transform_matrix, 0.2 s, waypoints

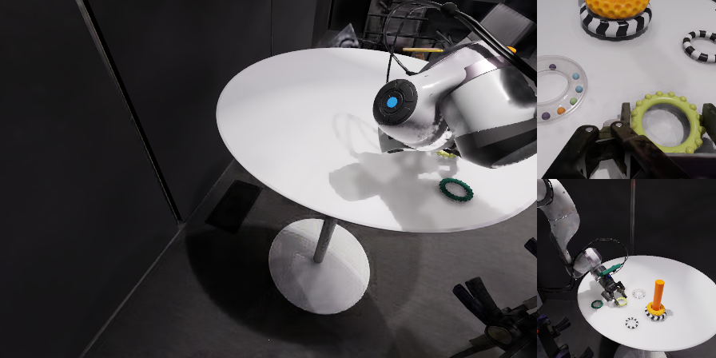R 538 -73 23, 6 -83 -55, -99 -10 4, 65. Camera 285 530 415, 62 -30 -73, -43 -90 1
matrix: 0.092 -0.994 0.064 0.538 -0.543 -0.104 -0.833 -0.073 0.835 0.042 -0.549 0.023; gripper: 0.065

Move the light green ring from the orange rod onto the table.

matrix: 0.067 -0.993 0.102 0.547 -0.527 -0.122 -0.841 -0.074 0.847 0.002 -0.531 0.022; gripper: 0.043
